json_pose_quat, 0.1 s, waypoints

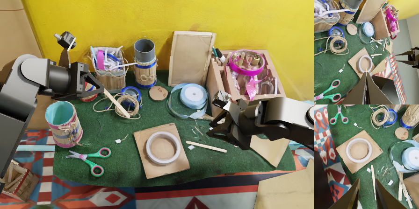R 474 -108 152, 27 57 -77, 90 -44 -1, 25. L 562 160 222, 22 -73 -64, -33 -68 66, 0. Camera 184 93 738, 53 -10 -84, -10 -99 6
{"right": {"position": [0.474, -0.108, 0.152], "rotation": [0.182, -0.798, -0.499, -0.285], "gripper": 0.025}, "left": {"position": [0.562, 0.160, 0.222], "rotation": [0.387, 0.899, -0.111, 0.172], "gripper": 0.000}}

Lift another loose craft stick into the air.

{"right": {"position": [0.473, -0.149, 0.112], "rotation": [0.199, -0.784, -0.506, -0.300]}, "left": {"position": [0.559, 0.184, 0.239], "rotation": [0.318, 0.912, -0.154, 0.208]}}
